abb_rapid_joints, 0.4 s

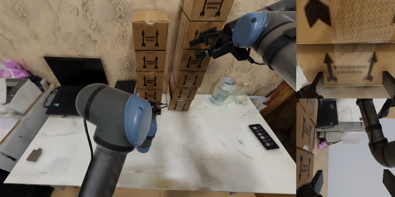R joints -85 -86 -89 -88 154 97, 461 -159 535, -2 90 -44, -100 -3 0, 88. L joints -114 -137 -116 41 112 -14, 609 -13 40, 86 1 -50, 1 -100 -1, 87. Camera 22 -21 745, 69 2 -72, 4 -100 0
T_ROB_R: MoveAbsJ [-85.3,-85.5,-89.1,-88.2,154.0,96.8], vmax, fine, tool0;
T_ROB_R: g_MoveTo 87.6;
T_ROB_L: MoveAbsJ [-114.4,-137.2,-116.1,40.7,111.7,-13.7], vmax, fine, tool0;
T_ROB_L: g_MoveTo 87.2;

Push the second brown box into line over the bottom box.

T_ROB_L: MoveAbsJ [-115.8,-126.7,-120.1,34.2,112.9,-14.5], vmax, fine, tool0;
T_ROB_L: g_MoveTo 87.1;
